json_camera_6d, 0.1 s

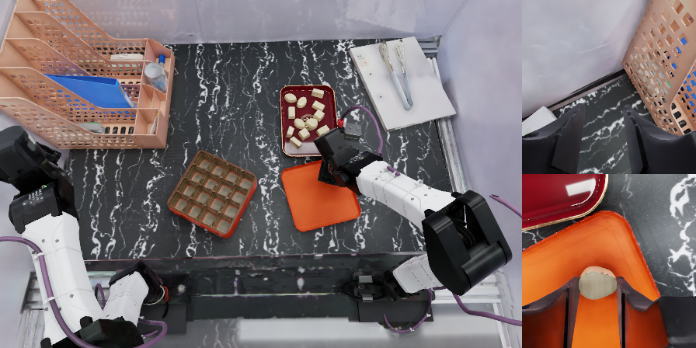R 201 2 920, 12 -15 98, 98 19 -9, 34. L -495 -27 701, -78 -29 55, 45 -88 17, 40. Camera 894, -1 -34 -94
{"right": {"position": [0.201, 0.002, 0.920], "rotation": [0.173, -0.971, -0.165, 0.978, 0.189, -0.090], "gripper": 0.034}, "left": {"position": [-0.495, -0.027, 0.701], "rotation": [-0.433, -0.383, -0.816, 0.449, -0.877, 0.173], "gripper": 0.040}}

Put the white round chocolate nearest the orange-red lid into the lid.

{"right": {"position": [0.195, 0.000, 0.922], "rotation": [0.154, -0.973, -0.171, 0.983, 0.169, -0.074], "gripper": 0.023}, "left": {"position": [-0.495, -0.027, 0.702], "rotation": [-0.432, -0.383, -0.817, 0.448, -0.877, 0.174], "gripper": 0.040}}
